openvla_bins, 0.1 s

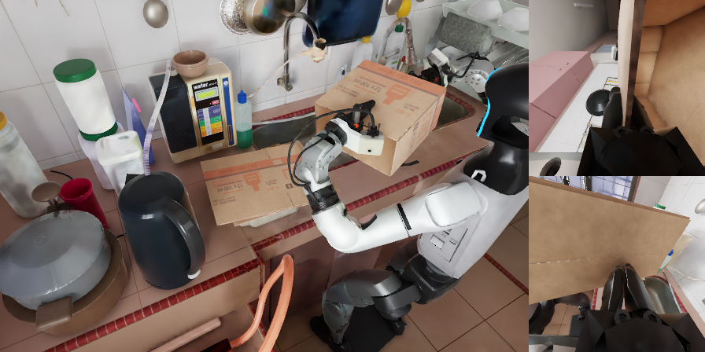R 346 -210 837, -92 37 -8, -36 -79 50, 0. L 228 -151 725, 69 -62 37, 14 62 78, 3. Camera 747, 0 -72 -69

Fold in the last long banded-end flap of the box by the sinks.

130 126 129 128 128 129 0 128 128 128 128 128 128 0
